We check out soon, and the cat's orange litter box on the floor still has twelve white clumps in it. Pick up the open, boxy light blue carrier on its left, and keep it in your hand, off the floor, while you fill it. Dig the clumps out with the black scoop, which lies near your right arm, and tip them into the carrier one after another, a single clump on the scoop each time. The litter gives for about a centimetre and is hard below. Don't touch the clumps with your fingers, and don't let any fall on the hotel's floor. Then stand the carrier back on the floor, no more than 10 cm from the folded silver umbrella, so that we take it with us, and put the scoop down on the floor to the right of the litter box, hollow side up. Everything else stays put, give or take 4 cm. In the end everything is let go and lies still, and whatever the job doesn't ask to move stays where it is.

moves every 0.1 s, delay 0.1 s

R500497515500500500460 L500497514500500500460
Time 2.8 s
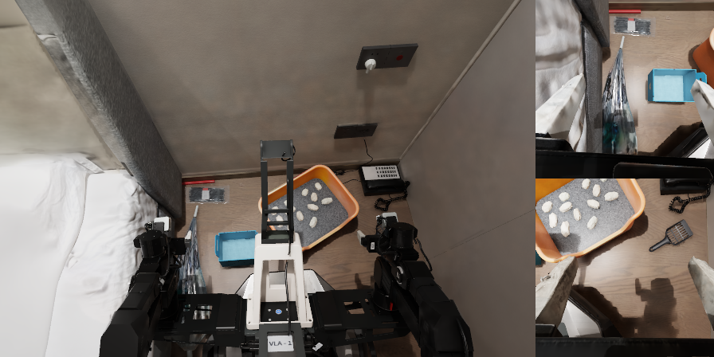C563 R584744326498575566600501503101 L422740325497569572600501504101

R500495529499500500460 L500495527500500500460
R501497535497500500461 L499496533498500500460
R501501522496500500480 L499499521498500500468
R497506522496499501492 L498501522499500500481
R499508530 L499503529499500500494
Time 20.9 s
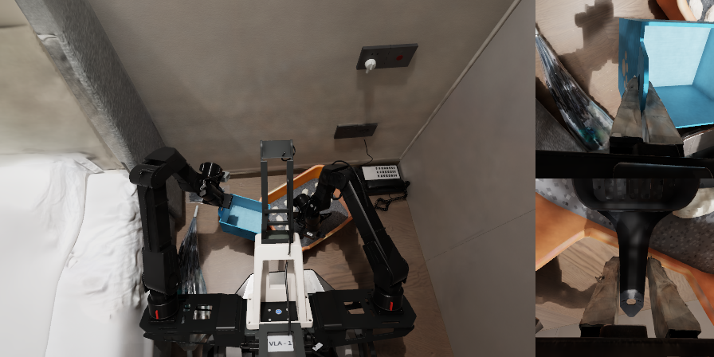C563 R545825350516598491548500588023 L456780366524596512594480472003

R499494496508502513490
R508483485505507509490
R507474485504513505490
R498466486503516503490
R493461484502517502490
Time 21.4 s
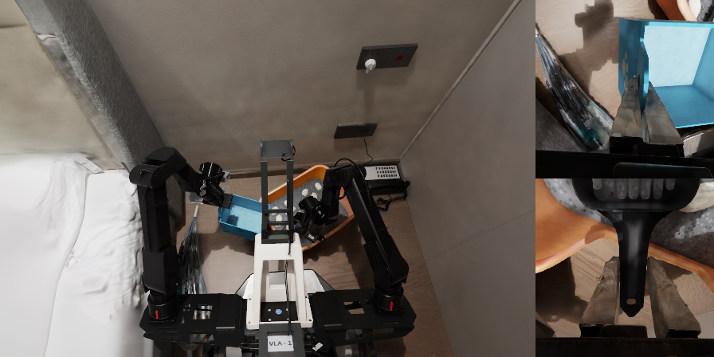C563 R546818344502600498562500578023 L456780366524596512594480472003

R490460484502517501490
R489460485502517501490
R487460486502518501490
R487460487501518502490
R485460489501517502490
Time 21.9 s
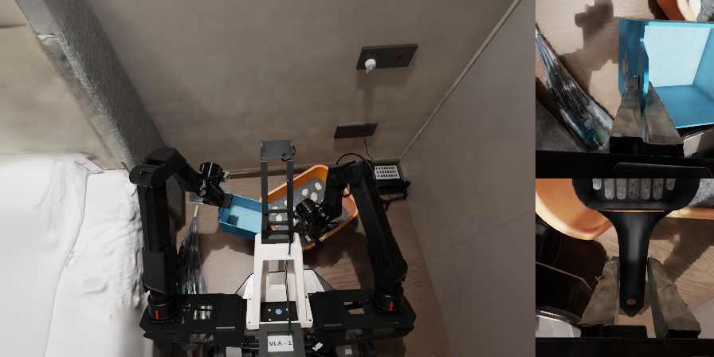C563 R541800336501600499586499552023 L456780366524596512594480472003

R485460490502518501490
R483460491502518502490
R482460492502517502490
R481460496502517502490
R481460497502517502490
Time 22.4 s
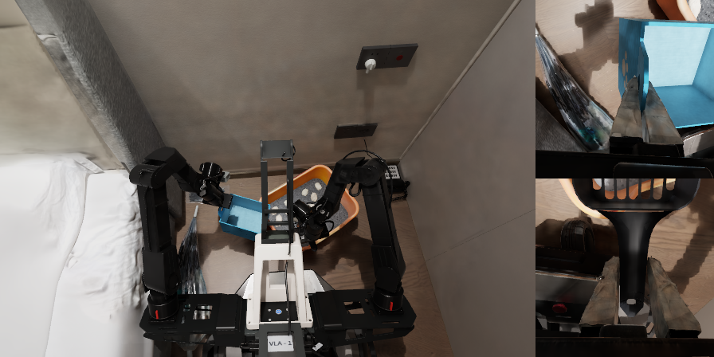C563 R535782330502600499598498518023 L456780366524596512594480472003

R481460499503518502490
R481460500502517502490
R481461502502516502490
R482461503502517502490
R483461504502517502490
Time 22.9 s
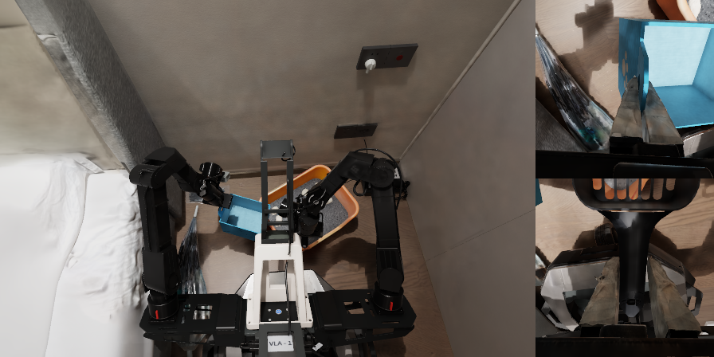C563 R528764330502600501599499483023 L456780366524596512594480472003

R485461505502516502490
R489475504501508502490
R494490502
R499498500
hold
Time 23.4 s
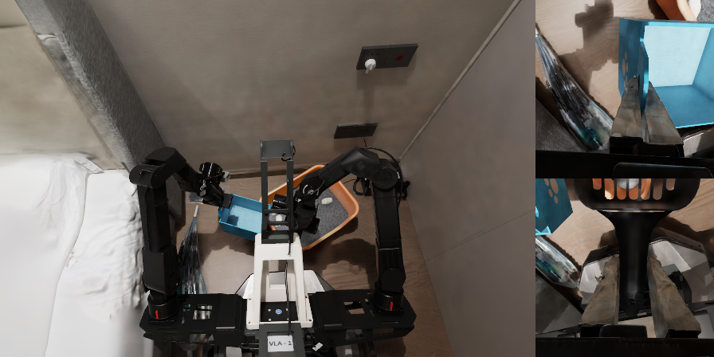C563 R524754331500600502595501468023 L456780366524596512594480472003

hold
R500496501499499501490 L514500501
R498494502497499502490 L529500501
R497492503496500503490 L539499501
R497492505496501503490 L540500500
R497493505496500503490 L539500502
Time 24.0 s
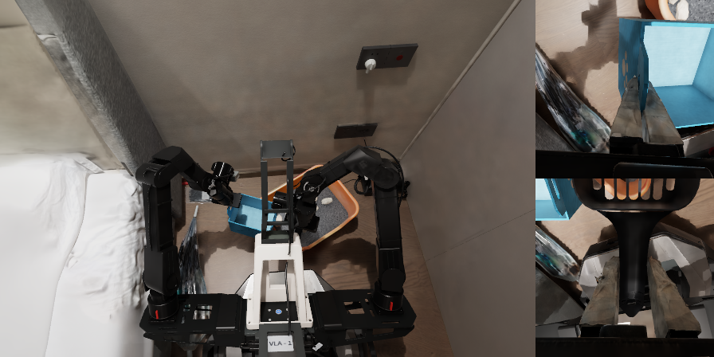C563 R523752331497600496595502470023 L468780366524596513594481472003

R497493505496500503490 L539499502
R498493505496501503490 L539499502
R498493506496501503490 L540499501
R498493506496501503490 L539500501
R498493506496501503490 L539499501
